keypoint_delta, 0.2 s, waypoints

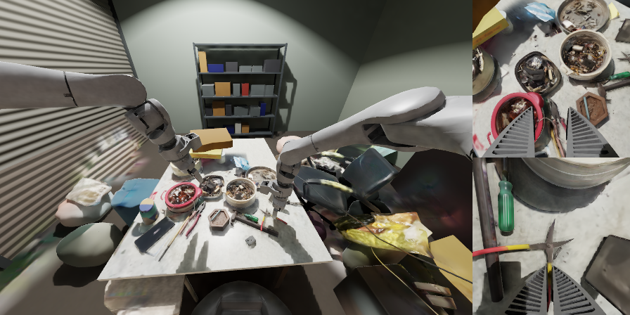R 202 649 438, 0 100 0, 47 0 88, 6. L -185 413 478, 12 93 36, 77 14 -62, 54. Base. Camera 665, 0 54 84, 100 0 0

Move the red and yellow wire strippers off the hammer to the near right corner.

R501487498502501506496501496 L500500500504500498497499503 B500500500
